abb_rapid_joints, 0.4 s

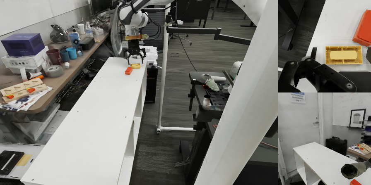R joints -34 60 1 -69 19 100 31, 564 -267 26, -19 54 -82, 95 31 -2, 88. Camera 417 652 497, 11 -79 -60, -99 -14 0
MoveAbsJ [-34.2,59.6,1.0,-69.0,18.9,99.8,30.7], vmax, fine, tool0;
g_MoveTo 87.7;

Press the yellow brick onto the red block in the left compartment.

MoveAbsJ [-34.3,60.7,1.1,-68.5,18.9,101.7,29.7], vmax, fine, tool0;
g_MoveTo 88.0;
